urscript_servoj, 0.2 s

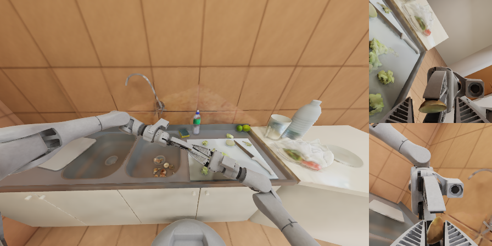R joints -67 -25 -6 -99 15 40 50, 431 -5 207, 42 89 20, 77 -46 43, 21. L joints -19 58 82 -87 -89 51 -60, 433 3 211, -22 -93 -29, -54 -13 83, 51. Base. Camera 51 25 611, 84 0 -54, 0 -100 0
servoj([-1.1745, -0.4280, -0.0976, -1.7201, 0.2597, 0.6901, 0.8749]) # right
rq_move(210) # right
servoj([-0.3262, 1.0128, 1.4321, -1.5217, -1.5477, 0.8818, -1.0500]) # left
rq_move(146) # left
set_base([0.000, 0.000, 0.0000])

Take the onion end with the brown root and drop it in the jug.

servoj([-1.1802, -0.4381, -0.0889, -1.7110, 0.2805, 0.7046, 0.8897]) # right
rq_move(216) # right
servoj([-0.3331, 1.0190, 1.4368, -1.5086, -1.5191, 0.8818, -1.0869]) # left
rq_move(142) # left
